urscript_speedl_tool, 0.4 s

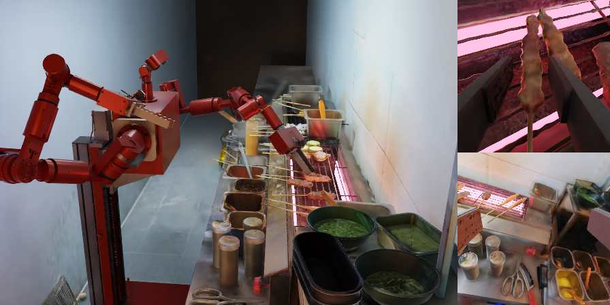R -164 373 1252, 92 38 -11, -1 -27 -96, 94. L 281 651 1601, 55 70 -46, -50 -16 -85, 30. Camera 904, 0 34 94, 100 0 0

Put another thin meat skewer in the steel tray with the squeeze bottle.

speedl(in_tool([0.000, 0.000, 0.000, 0.00, 0.00, 0.00]), a=5) # right
rq_move(0) # right
speedl(in_tool([0.003, -0.008, -0.002, 0.01, 0.00, 0.00]), a=5) # left
rq_move(219) # left
